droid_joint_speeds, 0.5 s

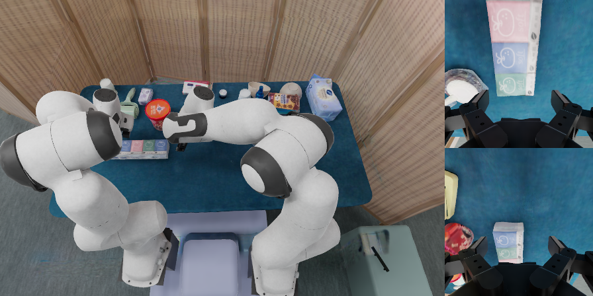R joints 23 13 21 -130 27 153 58, 403 173 149, -3 36 -93, -99 -11 0, 85. L joints 19 2 8 -150 31 153 38, 391 466 106, -3 25 -97, -99 -10 0, 85. Camera -154 -42 1141, 48 3 -88, 8 -100 1

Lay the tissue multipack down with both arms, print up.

[0.14, 0.39, -0.03, 0.29, -0.06, 0.16, 0.05, 0.00, -0.01, 0.07, 0.02, 0.01, 0.05, 0.06, -0.04, 0.00]
